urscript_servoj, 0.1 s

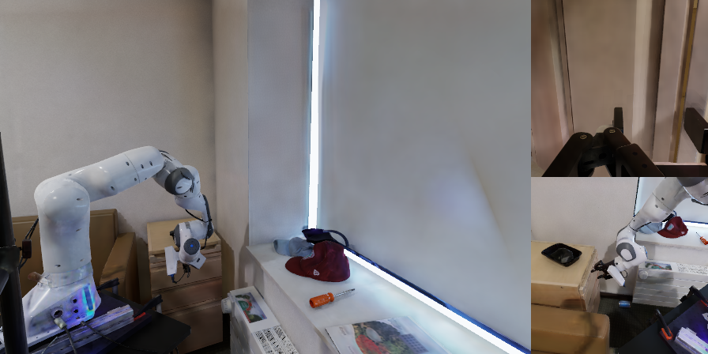R joints -19 69 27 -98 113 154 -88, 627 184 -79, 49 65 -58, 35 47 81, 57. Camera -367 -834 579, 88 46 -13, 47 -88 1
servoj([-0.3230, 1.2030, 0.4737, -1.7098, 1.9685, 2.6939, -1.5346])
rq_move(87)

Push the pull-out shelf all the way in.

servoj([-0.3372, 1.2181, 0.4635, -1.7165, 1.9587, 2.6623, -1.5504])
rq_move(88)
